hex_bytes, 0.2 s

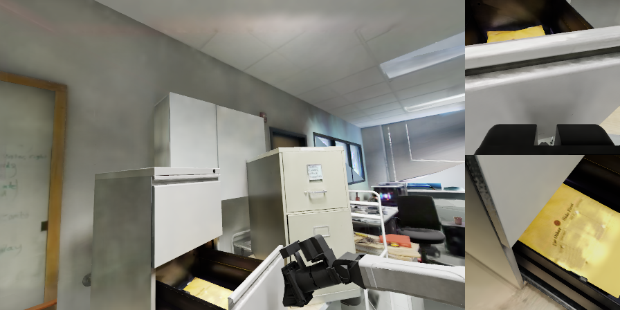R 148 401 619, -63 51 59, 70 3 72, 0. Camera 637, 1 -11 99, 100 5 0

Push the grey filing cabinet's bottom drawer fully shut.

82A7EB8918B99AE7AAFFF
